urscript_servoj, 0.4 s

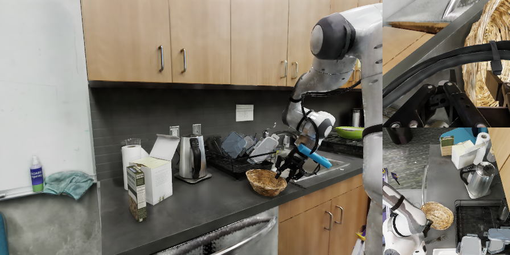R joints -6 8 -48 -136 49 124 -42, 362 -303 172, 37 40 -84, 62 56 55, 44. Camera 24 541 523, 74 -66 -12, -67 -75 -3
servoj([-0.1041, 0.1358, -0.8341, -2.3788, 0.8479, 2.1657, -0.7251])
rq_move(127)

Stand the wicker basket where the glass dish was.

servoj([-0.1008, 0.1378, -0.8239, -2.3991, 0.8938, 2.2124, -0.7684])
